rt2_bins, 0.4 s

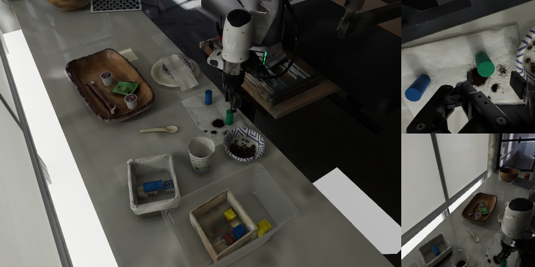R 298 243 101, 0 1 -100, 29 96 1, 57. Camera 805 874 871, -33 -56 -76, -86 51 0

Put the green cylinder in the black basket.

0 128 128 106 128 128 128 89
